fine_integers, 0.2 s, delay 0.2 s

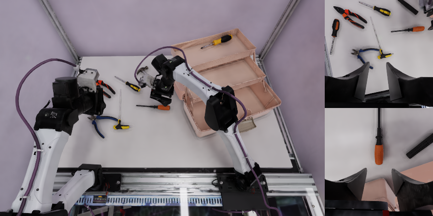R 379 19 91, 2 33 -94, 99 -11 -2, 59. L 258 277 245, 75 -16 -65, -21 -98 0, 40. Camera -126 11 858, 51 2 -86, 1 -100 -2
37884,1876,9070,-21501,-19222,-3490,5940,25814,27691,24497,27562,-2910,12798,3968

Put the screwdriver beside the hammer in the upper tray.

38046,2750,6819,-21536,-19187,-3614,6032,25812,27690,24492,27573,-2910,12768,3982
